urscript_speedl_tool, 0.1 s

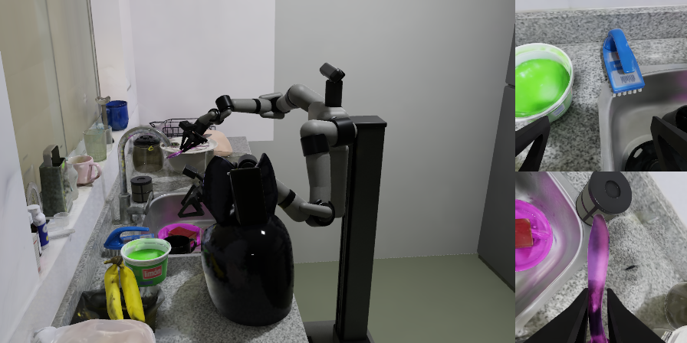R -305 629 1997, -62 77 -18, -69 -42 59, 15. L -231 650 1447, -83 55 -3, -3 0 100, 85. Base. Camera 821, 0 34 94, 100 0 0

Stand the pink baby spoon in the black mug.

speedl(in_tool([0.112, -0.112, 0.027, 0.22, 0.15, -0.31]), a=5) # right
rq_move(255) # right
speedl(in_tool([0.000, 0.000, 0.000, 0.00, 0.00, 0.00]), a=5) # left
rq_move(14) # left
set_base([0.000, 0.000, 0.00])
